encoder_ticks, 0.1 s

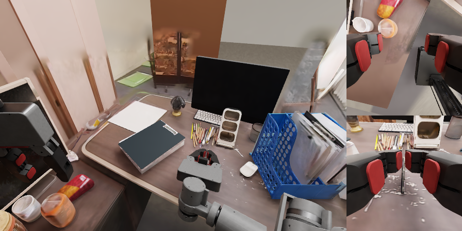R joints -60 109 33 -54 -50 76 88, 737 -178 62, 85 -31 -42, -34 -94 0, 21. L joints -157 -63 126 -108 -77 136 -66, 462 436 277, 2 1 -100, -3 -100 -2, 106. Torso joints 563. Base. Camera 132 -1 781, 80 1 -60, 0 -100 -1
1361,3290,2421,1435,1478,2913,3048,21,262,1331,3482,818,1172,3599,1295,106,563,0,0,2048

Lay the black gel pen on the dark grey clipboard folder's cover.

1361,3294,2422,1457,1472,2903,3062,21,262,1331,3482,818,1172,3599,1295,106,563,0,0,2048
